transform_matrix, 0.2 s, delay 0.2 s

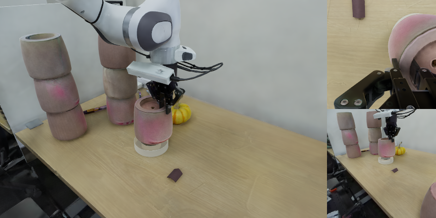R 567 -15 185, 1 0 -100, -3 100 0, 21. Camera 76 -368 556, 69 50 -52, 59 -81 0
matrix: -1.000 -0.028 0.007 0.567 -0.028 1.000 -0.002 -0.015 -0.007 -0.002 -1.000 0.185; gripper: 0.021

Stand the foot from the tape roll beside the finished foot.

matrix: -1.000 -0.027 0.004 0.564 -0.027 1.000 0.004 -0.047 -0.004 0.004 -1.000 0.180; gripper: 0.000
